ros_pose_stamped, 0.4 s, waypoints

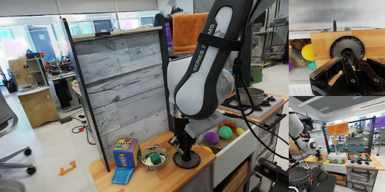R 593 133 134, 0 0 -100, -3 100 0, 16. Camera 245 434 538, 85 -41 -33, -48 -86 -14
pose: {position: {x: 0.5925, y: 0.1331, z: 0.1335}, orientation: {x: -0.017, y: 1.000, z: 0.002, w: 0.001}}
gripper: {position: 0.0158}

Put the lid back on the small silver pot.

pose: {position: {x: 0.5951, y: 0.1384, z: 0.1858}, orientation: {x: -0.017, y: 1.000, z: 0.001, w: -0.001}}
gripper: {position: 0.0000}
